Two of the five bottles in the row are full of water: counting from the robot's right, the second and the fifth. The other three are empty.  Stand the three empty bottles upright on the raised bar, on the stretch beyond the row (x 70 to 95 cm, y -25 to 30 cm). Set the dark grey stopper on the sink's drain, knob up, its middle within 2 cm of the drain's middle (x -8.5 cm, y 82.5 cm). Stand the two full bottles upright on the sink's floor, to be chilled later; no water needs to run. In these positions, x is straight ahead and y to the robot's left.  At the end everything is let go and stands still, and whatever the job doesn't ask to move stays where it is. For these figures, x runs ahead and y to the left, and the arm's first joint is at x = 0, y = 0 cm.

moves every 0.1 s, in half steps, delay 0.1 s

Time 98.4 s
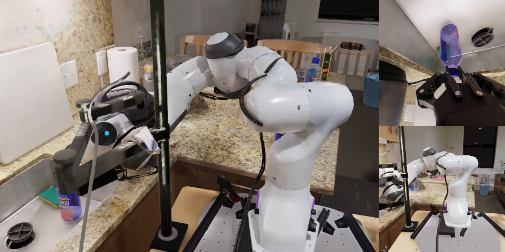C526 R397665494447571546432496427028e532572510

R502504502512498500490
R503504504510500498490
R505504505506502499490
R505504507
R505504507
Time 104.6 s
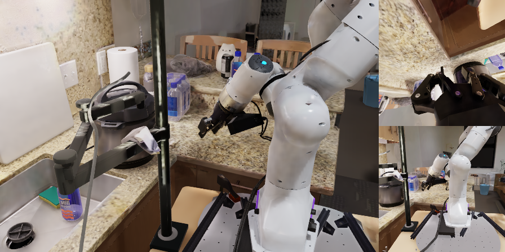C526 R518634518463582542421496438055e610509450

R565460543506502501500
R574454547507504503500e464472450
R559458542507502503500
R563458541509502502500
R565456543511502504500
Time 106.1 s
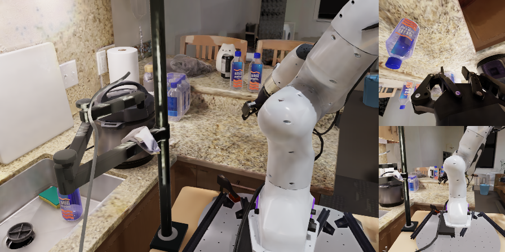C526 R559623532470577556411499454055e606505428

R571440534522504510500
R576440535522506510500
R586438537522506510500
R571442532520504509500
R573450531517504505500
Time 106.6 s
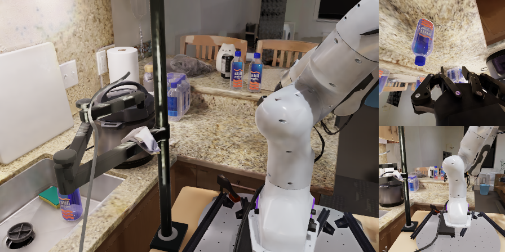C526 R573618536472572564408499461055e610508422

R573458529515506503500
R572462527515506503500
R568464524513504504500
R550464519513500504500
R542472517511500502500
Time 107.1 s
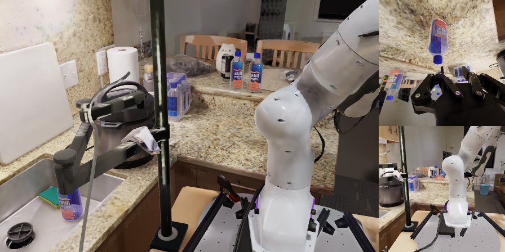C526 R584617539476570568405499468055e612510420

R534478516508498501500
R530480517506498501500
R528482517
R526484518504498499500
R523484516
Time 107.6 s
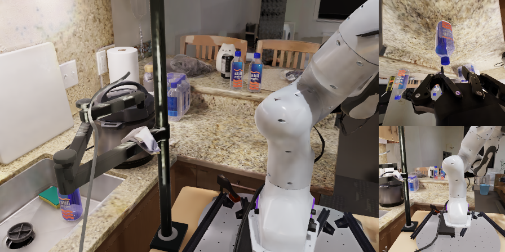C526 R588617539478570568404499471055e612510419

R523486516
R523488514502496500500
R519486515
R513482514
R508480513504494499500
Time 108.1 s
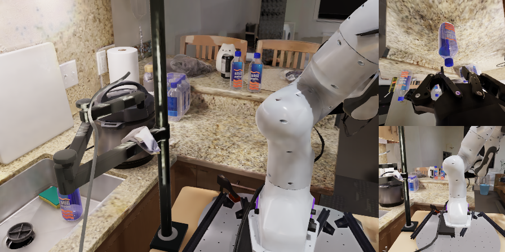C526 R591619540480570568404499472055e613511420

R506480511504494499500
R506480511504494499500
R506480511504494499500
R506482509504496499500
R505488507
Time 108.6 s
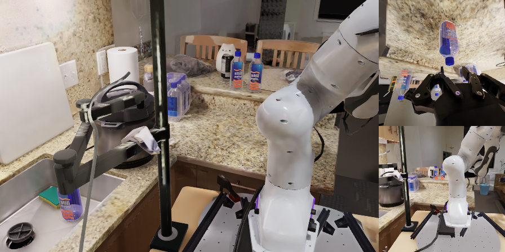C526 R592617541479570568404499471055e613511421

R503492504
R500496502
hold
hold
hold
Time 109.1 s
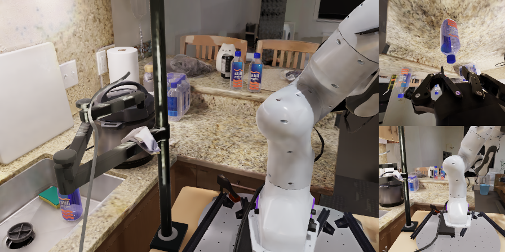C526 R592616542478569569405500470055e614511422

R501520504e524520500
R500564512e569560501
R497590515e593584505
R493572518e587580496
R489540516505502507500
R492516514507502507500
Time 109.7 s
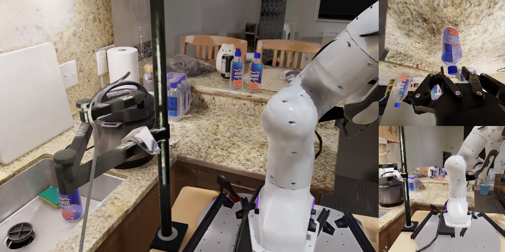C526 R592626542479571567405500469055e620515424

R500508510507502503500
R501508508
R499508506
R499506504
R496504503
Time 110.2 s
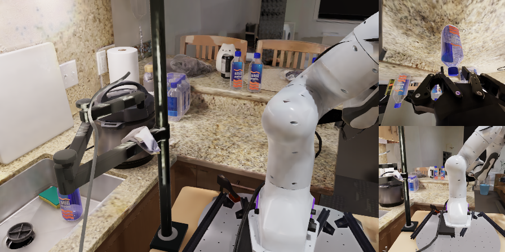C526 R592627543479570568405501470055e623519423

R496504501
R496502499
R496502499
R497502496
R497502496
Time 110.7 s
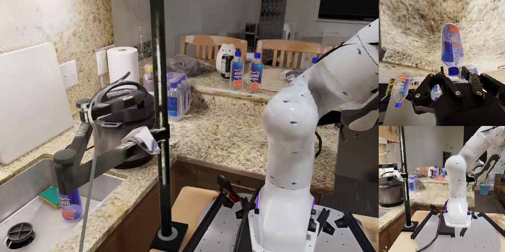C526 R592627544478568570405500470055e625522422

R499502496
hold
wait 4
R502502498498500498460
R502502500498500498460
R502500500498500498460
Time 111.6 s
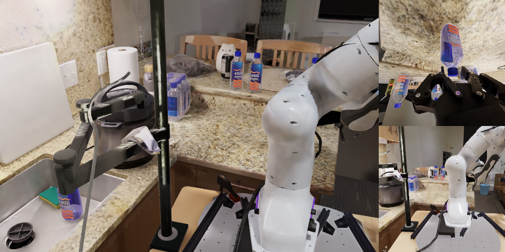C526 R592627543478569569405500470048e625522422

R500500500498500500460
R500498500498500500466
R502500500498500500472
R502484500498500502472
R502468500498500502472
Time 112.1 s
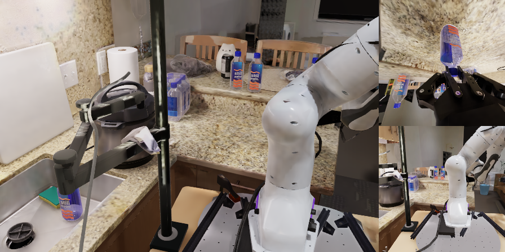C526 R592628543478569569405501470028e623520422

R500444500
R500420502
R498426502
R500446502
R502464502
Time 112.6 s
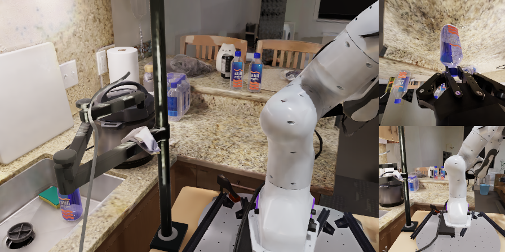C526 R592622543479571568405501469028e617514424

R501470504505502505490
R499468506505502507490
R499466506508502509490
R499470506507502507490
R499480506505500505490
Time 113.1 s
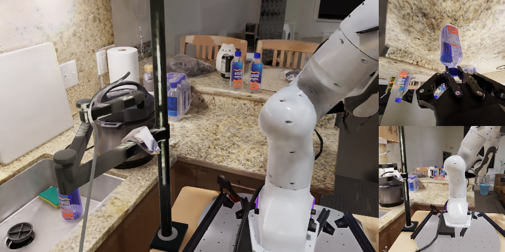C526 R592619542479571567405501470028e614511424

R499486506
R497492507
R499494506
R499496506
R501498506
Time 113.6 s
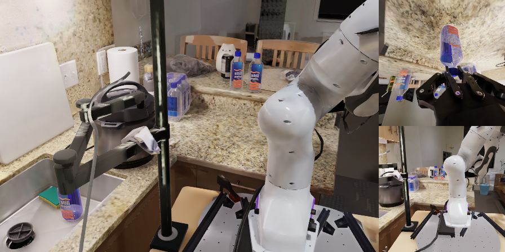C526 R592618543478570568405499470028e614511423

R501500504
hold
hold
hold
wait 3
R502504500
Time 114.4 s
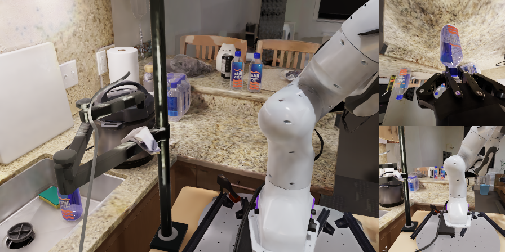C526 R592617543478569569405499470028e615511423

R504504499
R504504499
R504504499
R504504497
R502504498
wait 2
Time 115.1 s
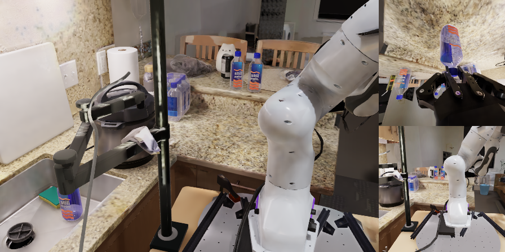C526 R592617543478569569405500469028e615511423

hold
R475502497500494498490
R452502493500488498490
R422502488500482500490
R403500483500478500490
R399498482500476500490
R397496481500474500490
R396496479500474500490
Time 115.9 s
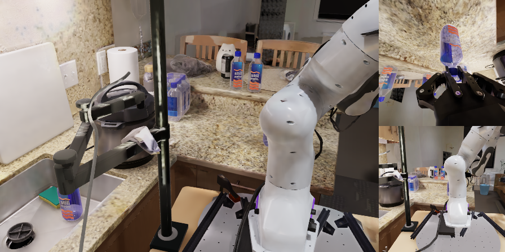C526 R577618542469570565410500457028e615511426

R396496479500474500490
R421496480500480500490
R421496480500480500490
R418496477502478500490
R406496475502476500490
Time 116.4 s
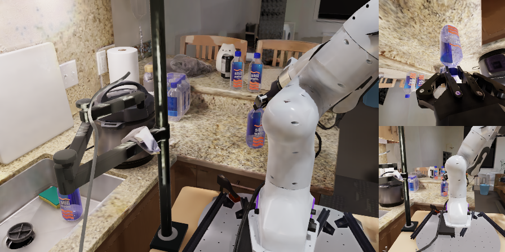C526 R563618539461570560416500446028e615511430

R423496478500480502490
R419496479500480502490
R416494477500480502490
R406494475502476502490
R423494478502482502490
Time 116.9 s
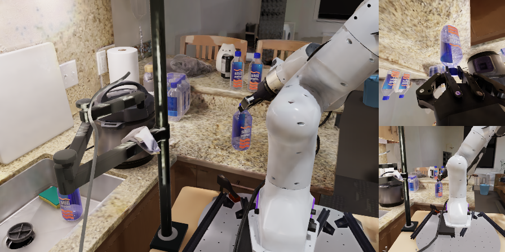C526 R546618535452570553425500433028e615510436

R421494478502480502490
R416492477502480502490
R405490473502478502490
R423490478502482502490
R420490474500482502490
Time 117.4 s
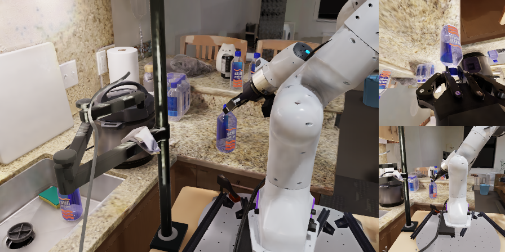C526 R532618531446570546436501423028e614510442

R418490473500482502490
R409490468498480502490
R424492475498484502490
R422490472498484502490
R419490470498484502490
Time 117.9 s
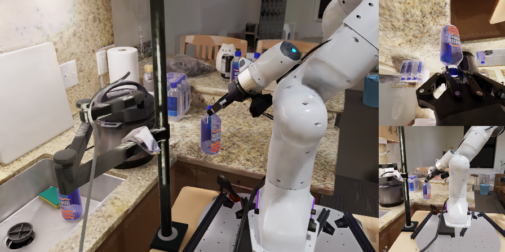C526 R518617526440570538447501415028e612510449

R413488467498482502490
R428488475498486502490
R427488471498484502490
R427486469498484502490
R418486462498482502490
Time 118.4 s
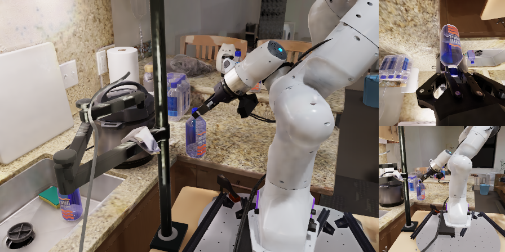C526 R506617520435570531458501409028e610510456

R433486470498486500490
R432486464498486500490
R433484458498484500490
R429484448498482500490
R443486458498486500490
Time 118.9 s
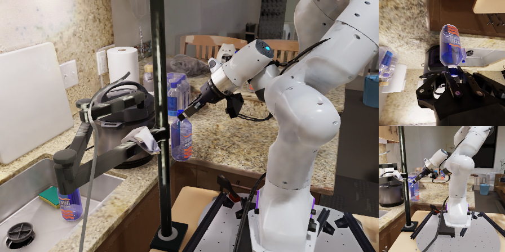C526 R492615511431569521471501404028e606510462

R441488454498486500490
R438488451498486498490
R429486444498486498490
R441488456498490498490
R437492457498490498490
